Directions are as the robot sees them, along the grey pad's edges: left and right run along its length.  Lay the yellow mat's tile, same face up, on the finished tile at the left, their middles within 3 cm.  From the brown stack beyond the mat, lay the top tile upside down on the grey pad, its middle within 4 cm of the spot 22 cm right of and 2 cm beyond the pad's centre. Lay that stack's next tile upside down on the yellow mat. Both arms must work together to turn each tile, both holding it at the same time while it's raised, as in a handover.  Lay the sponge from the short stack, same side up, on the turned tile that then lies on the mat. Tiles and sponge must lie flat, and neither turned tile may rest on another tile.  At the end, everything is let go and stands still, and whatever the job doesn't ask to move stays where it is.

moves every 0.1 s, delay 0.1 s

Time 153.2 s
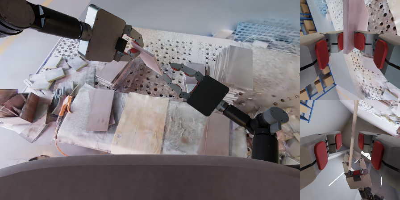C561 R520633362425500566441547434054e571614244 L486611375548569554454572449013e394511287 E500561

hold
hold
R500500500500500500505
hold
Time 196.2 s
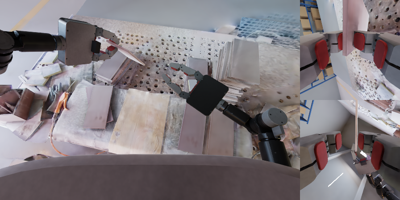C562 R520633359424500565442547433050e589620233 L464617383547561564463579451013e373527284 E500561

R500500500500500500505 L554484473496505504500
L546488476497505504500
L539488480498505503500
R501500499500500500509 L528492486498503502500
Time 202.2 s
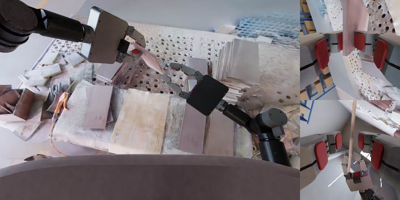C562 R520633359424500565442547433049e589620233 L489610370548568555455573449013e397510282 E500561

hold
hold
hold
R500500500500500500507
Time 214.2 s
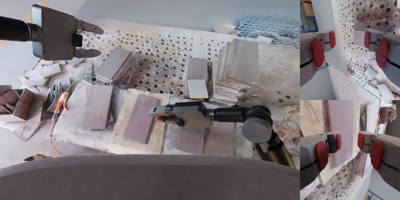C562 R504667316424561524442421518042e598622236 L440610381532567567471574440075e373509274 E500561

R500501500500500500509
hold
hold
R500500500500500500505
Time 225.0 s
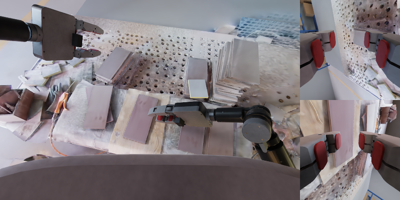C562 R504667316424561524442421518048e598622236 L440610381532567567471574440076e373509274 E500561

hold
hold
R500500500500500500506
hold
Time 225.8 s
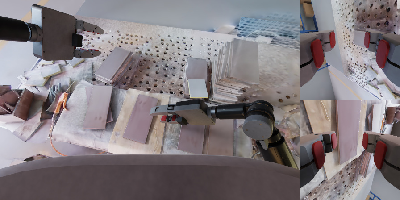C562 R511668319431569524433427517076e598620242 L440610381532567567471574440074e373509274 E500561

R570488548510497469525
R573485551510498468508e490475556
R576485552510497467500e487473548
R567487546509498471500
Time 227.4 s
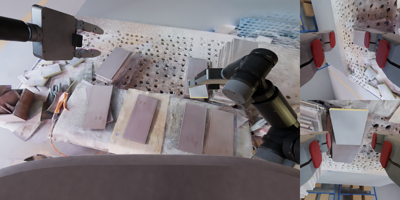C562 R566658356499590544400499500106e598604277 L440610381531567567471574440076e373509274 E500561

hold
hold
hold
hold
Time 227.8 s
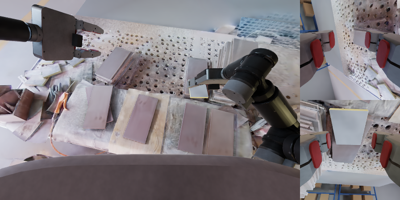C562 R566658356499590544400499500106e598604277 L440610381531567567471574440076e373509274 E500561

hold
hold
hold
hold
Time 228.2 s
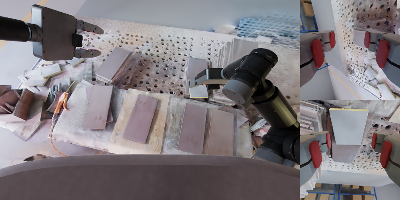C562 R566658356499590544400499500106e598604277 L440610381531567567471574440074e373509274 E500561

hold
hold
hold
hold
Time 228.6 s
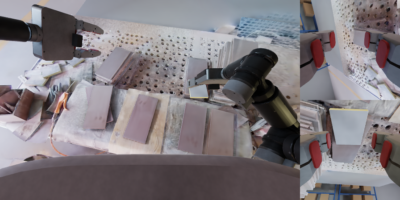C562 R566658356499590544400499500106e598604277 L440610381531567567471574440076e373509274 E500561

hold
hold
hold
hold
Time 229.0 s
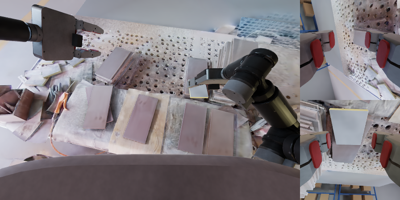C562 R566658356499590544400499500106e598604277 L440610381531567567471574440075e373509274 E500561

hold
hold
hold
hold
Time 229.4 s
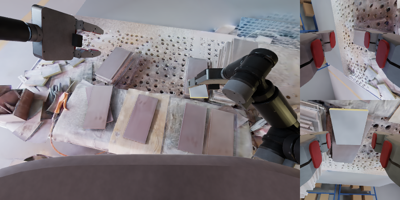C562 R566658356499590544400499500106e598604277 L440610381531567567471574440075e373509274 E500561

hold
hold
hold
hold
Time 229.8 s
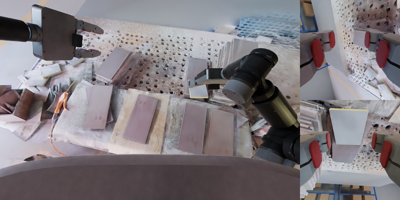C562 R566658356499590544400499500106e598604277 L440610381531567567471574440076e373509274 E500561

hold
hold
hold
hold
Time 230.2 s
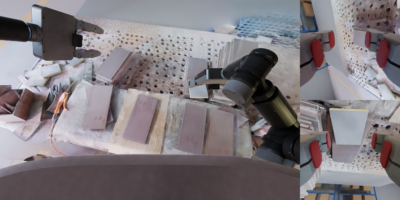C562 R566658356499590544400499500106e598604277 L440610381531567567471574440074e373509274 E500561

hold
hold
hold
hold
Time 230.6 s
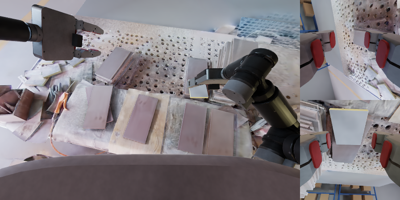C562 R566658356499590544400499500106e598604277 L440610381531567567471574440075e373509274 E500561

hold
hold
hold
hold
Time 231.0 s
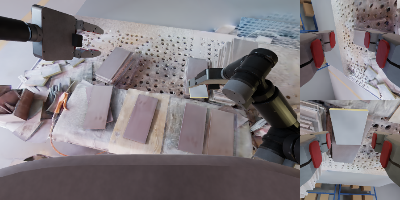C562 R566658356499590544400499500106e598604277 L440610381531567567471574440077e373509274 E500561

hold
hold
hold
hold
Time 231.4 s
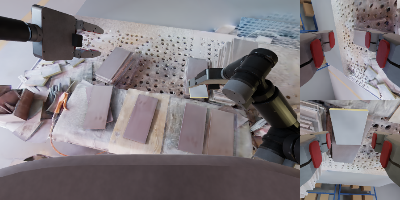C562 R566658356499590544400499500106e598604277 L440610381531567567471574440076e373509274 E500561

hold
hold
hold
hold
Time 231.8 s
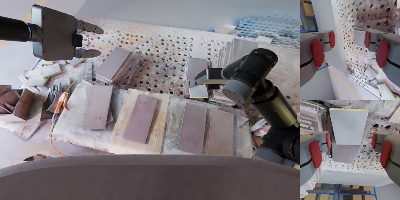C562 R566658356499590544400499500106e598604277 L440610381531567567471574440074e373509274 E500561

hold
hold
hold
hold
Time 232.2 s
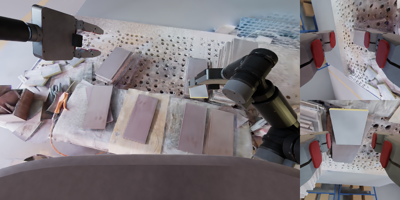C562 R566658356499590544400499500106e598604277 L440610381531567567471574440077e373509274 E500561

hold
hold
hold
hold
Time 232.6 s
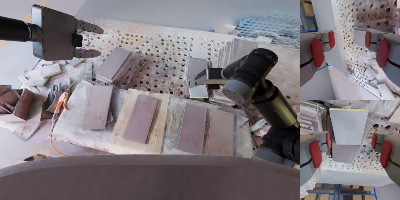C562 R566658356499590544400499500106e598604277 L440610381531567567471574440076e373509274 E500561

hold
hold
hold
hold
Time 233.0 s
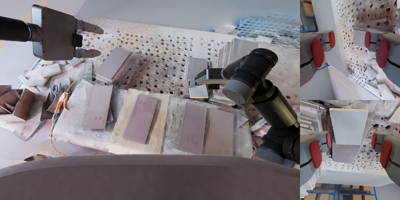C562 R566658356499590544400499500106e598604277 L440610381531567567471574440075e373509274 E500561

hold
hold
hold
hold
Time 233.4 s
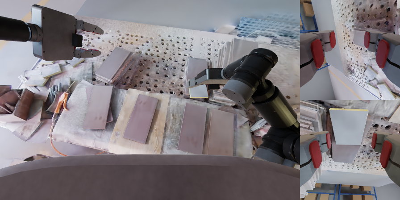C562 R566658356499590544400499500106e598604277 L440610381531567567471574440075e373509274 E500561

hold
hold
hold
hold
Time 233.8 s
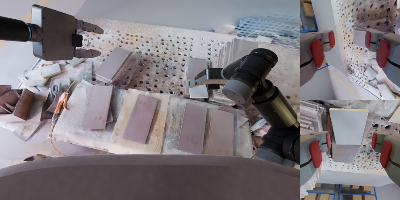C562 R566658356499590544400499500106e598604277 L440610381531567567471574440076e373509274 E500561

hold
hold
hold
hold
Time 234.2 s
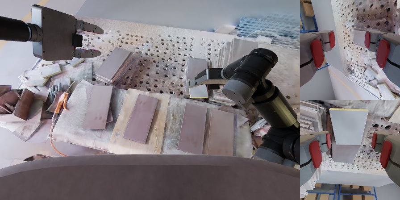C562 R566658356499590544400499500106e598604277 L440610381531567567471574440075e373509274 E500561

hold
hold
hold
hold
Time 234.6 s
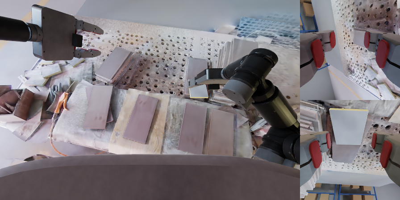C562 R566658356499590544400499500106e598604277 L440610381531567567471574440075e373509274 E500561

hold
hold
hold
hold
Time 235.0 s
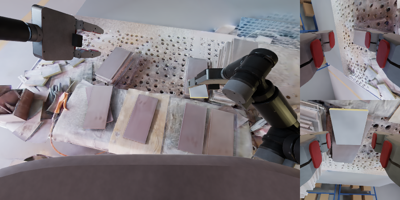C562 R566658356499590544400499500106e598604277 L440610381531567567471574440076e373509274 E500561

hold
hold
hold
hold
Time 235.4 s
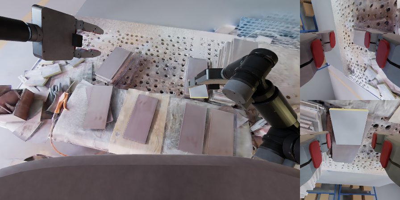C562 R566658356499590544400499500106e598604277 L440610381531567567471574440074e373509274 E500561

hold
hold
hold
hold
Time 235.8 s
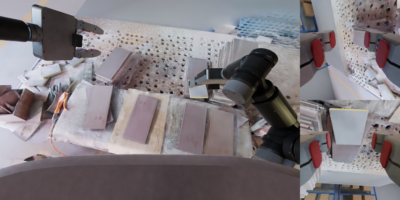C562 R566658356499590544400499500106e598604277 L440610381531567567471574440075e373509274 E500561

hold
hold
hold
hold
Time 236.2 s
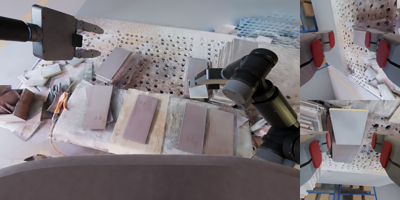C562 R566658356499590544400499500106e598604277 L440610381531567567471574440076e373509274 E500561

hold
hold
hold
hold
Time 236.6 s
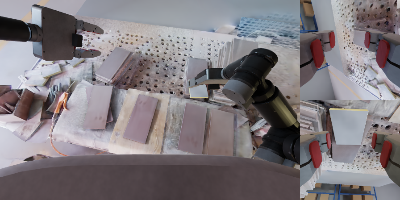C562 R566658356499590544400499500106e598604277 L440610381531567567471574440075e373509274 E500561

hold
hold
hold
hold
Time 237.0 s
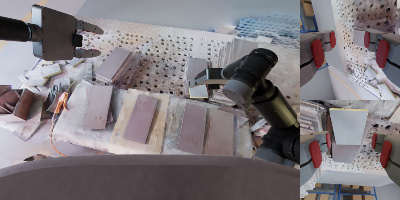C562 R566658356499590544400499500106e598604277 L440610381531567567471574440075e373509274 E500561

hold
hold
hold
hold
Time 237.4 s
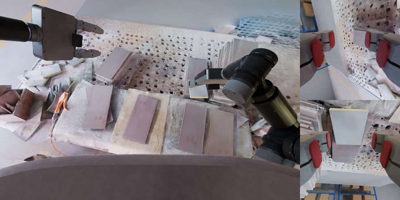C562 R566658356499590544400499500106e598604277 L440610381531567567471574440077e373509274 E500561

hold
hold
hold
hold
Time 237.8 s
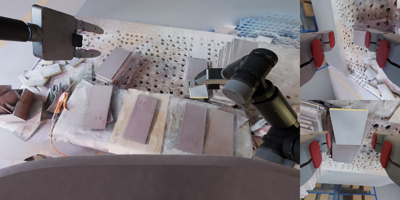C562 R566658356499590544400499500106e598604277 L440610381531567567471574440075e373509274 E500561

hold
hold
hold
hold
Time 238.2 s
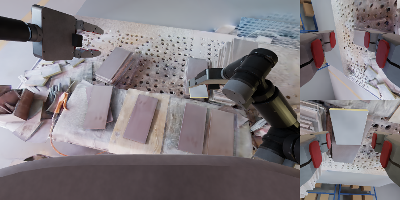C562 R566658356499590544400499500106e598604277 L440610381531567567471574440077e373509274 E500561

hold
hold
hold
hold
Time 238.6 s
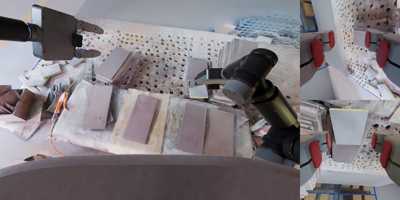C562 R566658356499590544400499500106e598604277 L440611381531567567471574440077e373509274 E500561

hold
hold
hold
hold
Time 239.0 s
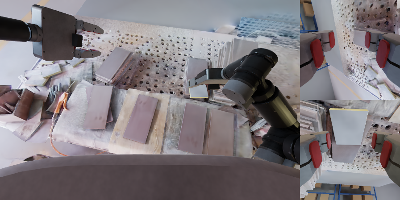C562 R566658356499590544400499500106e598604277 L440611381531567567471574440076e373509274 E500561

hold
hold
hold
R501510501
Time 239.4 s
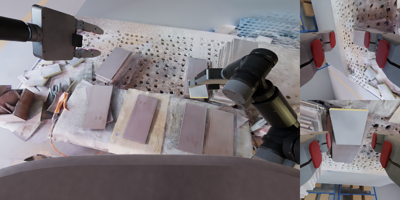C562 R566658356499590544400499500106e598604277 L440611381531567567471574440075e373509274 E500561

R502520503
R502523503
R503523503
R502518504
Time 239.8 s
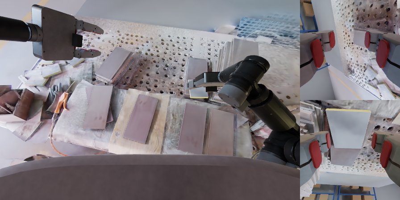C562 R566667358499590544400499500106e600606274 L440611381531567567471574440077e373509274 E500561

R501513504
R501508503
R501506502
R500504502e496502498
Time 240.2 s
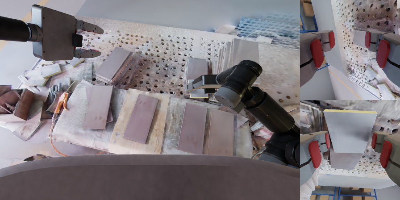C562 R567671359500590544400500500106e600607273 L440611381531567567471574440074e373509274 E500561

R500502501e495502498
R499501499499500501482
R500500498500500500482
R500500499500501500508
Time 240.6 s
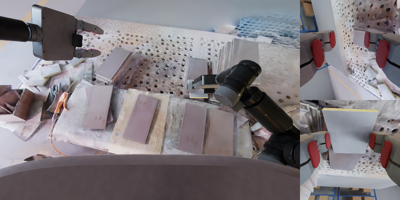C562 R567672359499590544400499500086e599607273 L440611381531567567471574440076e373509274 E500561

R500500499
R500497499500500500505
R500494499500500500506
R500484500500500500506
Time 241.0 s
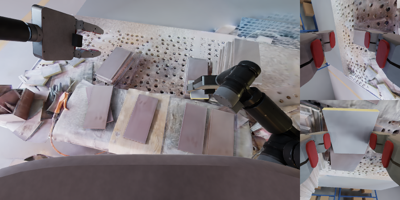C562 R568672358500590543400500501089e599607273 L440611381531567567471574440076e373509274 E500561

R500475500500500500506
R499476502501500500506
R499481502
R499491500500499500505
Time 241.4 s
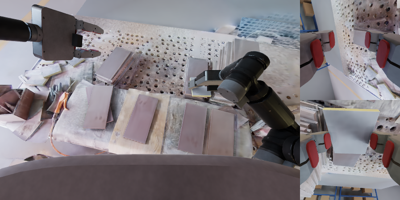C562 R568663358501590543400500502089e598605276 L440611381531567567471574440076e373509274 E500561

R500498500500499500506
R501500500500500500505
R500500500500500500505
R500500500500500500506
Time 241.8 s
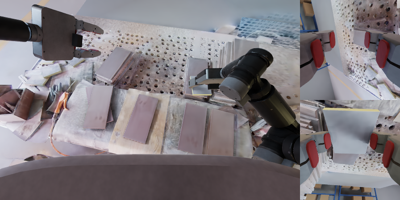C562 R568661358500590543400500501089e597604277 L440611381531567567471574440073e373509274 E500561

hold
hold
hold
hold
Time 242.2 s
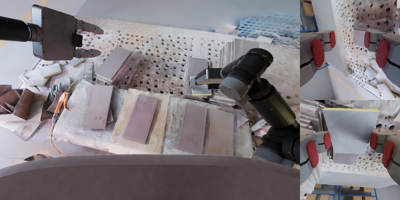C562 R568661358500590543400500501089e597604277 L440611381531567567471574440076e373509274 E500561

hold
hold
hold
hold
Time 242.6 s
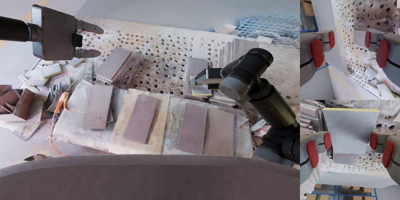C562 R568661358500590543400500501089e597604277 L440611381531567567471574440077e373509274 E500561

hold
hold
hold
hold
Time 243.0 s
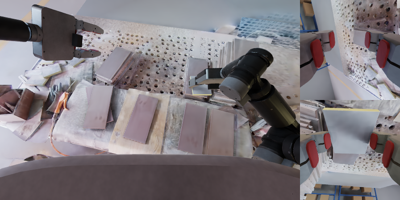C562 R568661358500590543400500501089e597604277 L440611381531567567471574440075e373509274 E500561

hold
hold
hold
hold
